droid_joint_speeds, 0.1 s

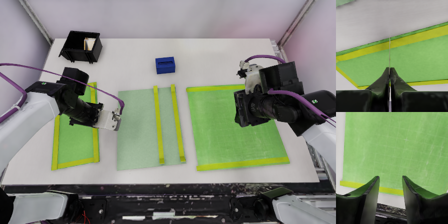R joints 15 69 63 -53 0 0, 260 -232 170, 50 14 -86, 27 -96 0, 35. L joints -9 85 60 -54 5 94, 293 280 86, 16 -13 -98, -96 22 -18, 0. Camera 3 8 709, 45 -1 -89, -1 -100 1

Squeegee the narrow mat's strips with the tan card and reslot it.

[0.00, 0.00, 0.00, 0.00, 0.00, 0.00, 0.56, 0.03, 0.07, 0.03, 0.05, 0.00, 0.05, 1.00]
